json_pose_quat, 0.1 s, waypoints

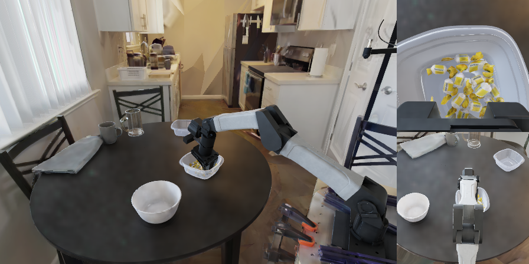R 544 -110 18, 29 -20 -94, -25 -96 12, 21. Camera 134 573 560, 52 -75 -41, -83 -56 0
{"arm": {"position": [0.544, -0.110, 0.018], "rotation": [0.082, 0.977, -0.115, 0.158], "gripper": 0.021}}

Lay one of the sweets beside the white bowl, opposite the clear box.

{"arm": {"position": [0.544, -0.110, 0.019], "rotation": [0.084, 0.977, -0.115, 0.157], "gripper": 0.017}}
